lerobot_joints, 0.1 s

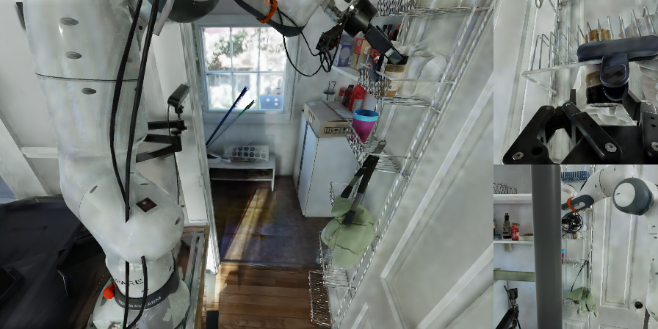R joints 49 8 -8 -88 -51 105 87, 612 303 527, 65 -44 -62, 56 83 -1, 62. Camera 192 -282 592, 6 84 -53, 100 -6 0
{"j1.pos": 49.4, "j2.pos": 8.2, "j3.pos": -7.8, "j4.pos": -87.8, "j5.pos": -51.1, "j6.pos": 105.4, "j7.pos": 86.6, "grip.pos": 71}

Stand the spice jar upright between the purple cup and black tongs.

{"j1.pos": 48.3, "j2.pos": 7.9, "j3.pos": -8.1, "j4.pos": -88.8, "j5.pos": -50.0, "j6.pos": 108.3, "j7.pos": 85.5, "grip.pos": 71}
